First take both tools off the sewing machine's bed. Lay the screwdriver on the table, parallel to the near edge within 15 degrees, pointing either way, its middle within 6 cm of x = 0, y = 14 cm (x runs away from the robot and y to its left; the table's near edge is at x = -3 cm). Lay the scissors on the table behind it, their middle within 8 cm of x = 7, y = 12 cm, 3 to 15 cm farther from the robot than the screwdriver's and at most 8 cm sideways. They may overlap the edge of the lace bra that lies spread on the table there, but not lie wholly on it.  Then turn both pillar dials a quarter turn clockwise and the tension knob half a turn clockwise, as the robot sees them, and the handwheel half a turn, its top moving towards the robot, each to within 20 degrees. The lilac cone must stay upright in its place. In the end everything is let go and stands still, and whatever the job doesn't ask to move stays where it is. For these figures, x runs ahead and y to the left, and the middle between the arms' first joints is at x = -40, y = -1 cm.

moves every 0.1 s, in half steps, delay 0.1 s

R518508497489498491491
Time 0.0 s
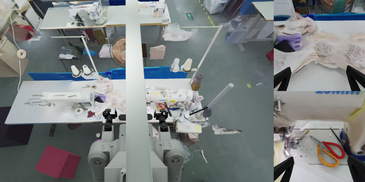C559 R553834390496537593600501504089e553823231 L430834392496534594600502503089e440824233

R537518492475496480491
R548518495472494474485
R554512500474494472491
R550514497474494474486
R548514497473494476491
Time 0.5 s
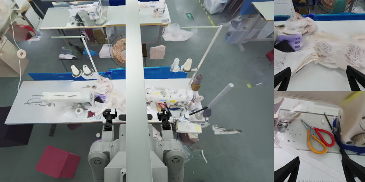C559 R562841387502559581598485509066e563824235 L430834392496534594600502503089e440824233

R548516499473494476486
R548518501474494474491
R548522503475494476489
R544532499471500480494e314540558
R534546498465500482492e339534570
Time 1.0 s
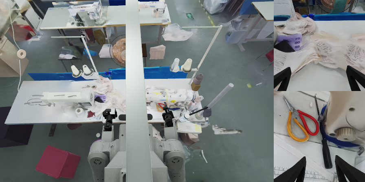C559 R572844386510571570593469519045e565826243 L430834392496534594600502503089e440824233

R548552499462500475495e381528574
R560556500460500473491e423524577
R556558502460500475494e455520573
R540538505473500482500e479512553
R522516507489500491500e492506530
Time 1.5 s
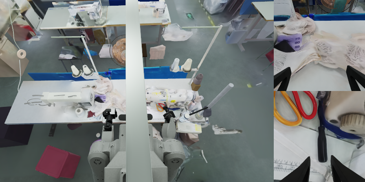C559 R582854386523583551587459528034e550830252 L430834392496534594600502503089e440824233

R504502506
hold
hold
hold
R505522508495502510500
R511542517493504516500
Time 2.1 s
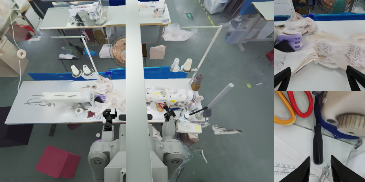C559 R582854387522583551587460528034e548831256 L430834392496534594600502503089e440824233

R511534513495504510500e453504537
R503522516e440502534
R493524520
R491524515
R501516510
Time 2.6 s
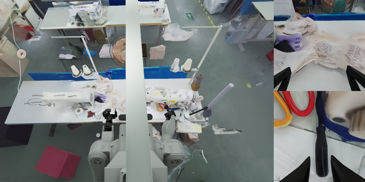C559 R583862390517586548590466528034e540832262 L430834392496534594600502503089e440824233

R507514510e481500519
R505514510e479500519
R501512508
R498510502498500502466
R500510500498500502466
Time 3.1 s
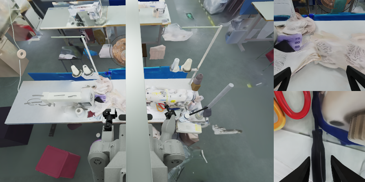C559 R585864392518586549590466527027e538832265 L430834392496534594600502503089e440824233

R502506500498500500481
R500506500498500500481
R502506500498500500481
R500500498
R498492496
R494486494
R492480493
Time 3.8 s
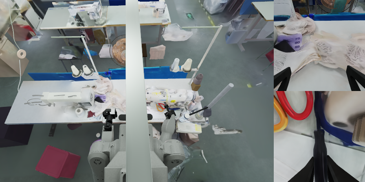C559 R584864392517586548590467528020e538832265 L430834392496534594600502503089e440824233

R496482496e486498497
R500488498e486498501
R502494500
R500494502
R500494502
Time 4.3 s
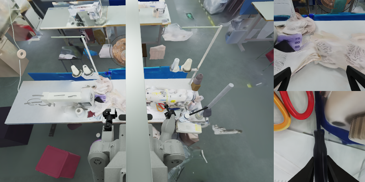C559 R584862391517586547590467528020e537832265 L430834392496534594600502503089e440824233

R500496500
R500496500
R500496502
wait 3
R482496473
R465492446502500498490
R455494427
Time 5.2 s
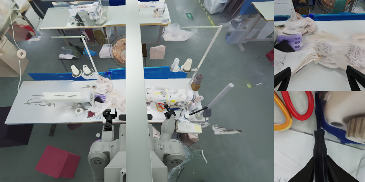C559 R582860390518585549590465527020e536831262 L430834392496534594600502503089e440824233

R457502421
R462492411498492500490
R462484399500482498490e516464377
R457484389498476500490e535454362
R452486383498472500490e543444357
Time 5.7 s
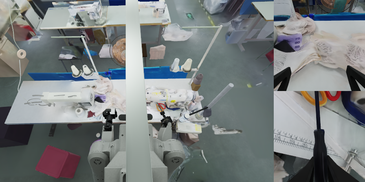C559 R569857369513585551588466535020e531823239 L430834392496534594600502503089e440824233

R448484402498464498490e562448374
R439486422498456498490e577452395
R432490443498450498490e587462422
R440494462498456498490
R437496484498460498490
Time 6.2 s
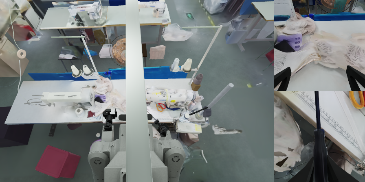C559 R556854353498585552572466560020e543815219 L430834392496534594600502503089e440824233

R424492499500460500490
R413496518500458498490e570520531
R409496538500460496490e568536559
R406496552502458498490
R410496556504460498490
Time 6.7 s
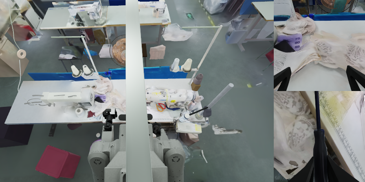C559 R530853356477586546543467584020e557819225 L430834392496534594600502503089e440824233

R408500554502460498490
R404502552502460498490
R414506555498470498490
R418512553492480499490
R420516553488484499490
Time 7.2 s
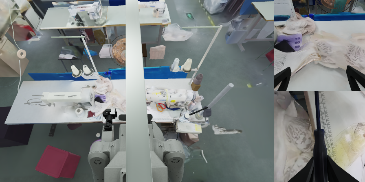C559 R507855366465587536517468593020e560828245 L430834392496534594600502503089e440824233

R418520555488486501490e471524602
R423522551488488503490e470518592
R433524548490490501490
R460528529494496500490
R483528515
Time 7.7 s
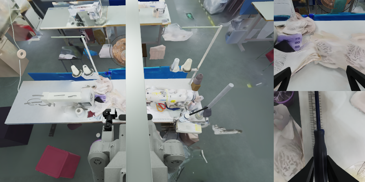C559 R489862376462590522506478597020e554833266 L430834392496534594600502503089e440824233

R498522502
R500522496
R502514496
R502508498
R502508498498500500514
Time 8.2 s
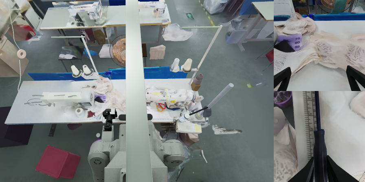C559 R487864378462589523505477597020e552833268 L430834392496534594600502503089e440824233

R502508498498500500514
R502508498498500500512
R502508494
R502508494
R502506496
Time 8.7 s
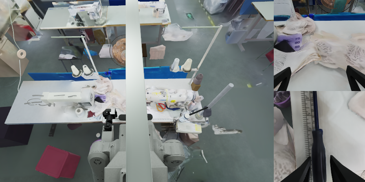C559 R488864378461589524506477597032e552833268 L430834392496534594600502503089e440824233

R502506496
R500504496
R500504496
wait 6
R510476493
R521450485
R533436490504506504500
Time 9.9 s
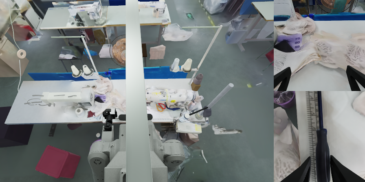C559 R488862375461590519504481598032e552833266 L430834392496534594600502503089e440824233

R542434503508512507500
R550450501507530512500
R550462499507542520500e486490431
R553470493504548524500e467484418
R547470493504546524500
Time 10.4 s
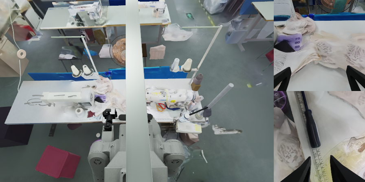C559 R504853375458585533533480592032e551831255 L430834392496534594600502503089e440824233

R546468497504548524500
R548468499504548526500
R550472505506548526500
R550476507504548524500e439476456
R563484516505540520500e477490478
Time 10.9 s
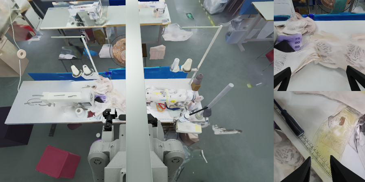C559 R515848375458575551568489572032e538826241 L430834392496534594600502503089e440824233

R584486528509528515500
R607496543511526509500
R599502549509524511500e526514526
R587502556511520513496e538518533
R595500554511518509500
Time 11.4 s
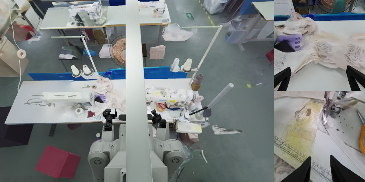C559 R536850381461567564585499553031e536826241 L430834392496534594600502503089e440824233

R603506557510522505500
R572506557508516507500e535516542
R542508559508508505500e553516542
R538514557
R534504538504502494500
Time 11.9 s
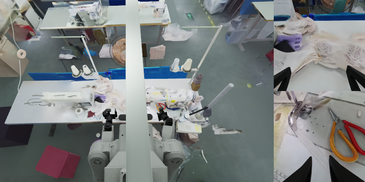C559 R553857393465562570590503543028e543829249 L430834392496534594600502503089e440824233

R513488523
R501478512
R501482508
R501484508
R501484508
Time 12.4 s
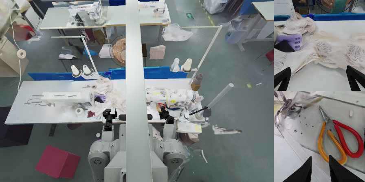C559 R557858396466562571591501542028e547831253 L430834392496534594600502503089e440824233

R502488506
R502494504
R500496502
hold
hold
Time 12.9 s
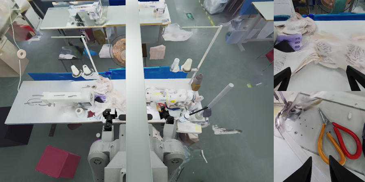C559 R557856397467561572591500542028e547831253 L430834392496534594600502503089e440824233

hold
hold
R493512518502500502500
R484522535506502502500
R481528539
R478526533e519504519
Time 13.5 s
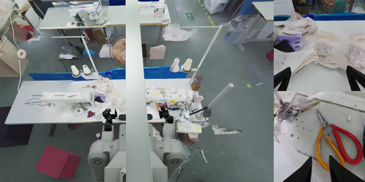C559 R555860401468559574591499541028e546831256 L430834392496534594600502503089e440824233

R486522525e533504512
R497522518
R513514513
R501508510
R500504504500498500472e518500501
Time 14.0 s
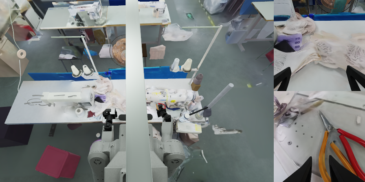C559 R552864405466559574591501541028e548832259 L430834392496534594600502503089e440824233

R500502502500500500472e518500499
R504502500500500500487
R504502500500500500492
R502502500500500500492
R502502498500500500492
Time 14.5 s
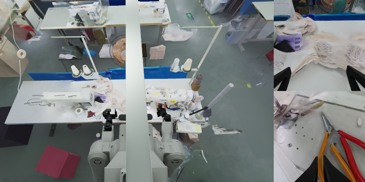C559 R551864406466558574591501541009e550832259 L430834392496534594600502503089e440824233

R498490494
R495478488
R493460480
R492450469
R493468478e516494475
R497488492e517498489
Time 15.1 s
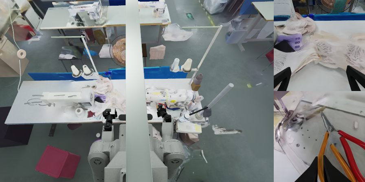C559 R551856402466558574591501541009e550831256 L430834392496534594600502503089e440824233

hold
hold
hold
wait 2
R493486455500496498492
R486476411500492498492
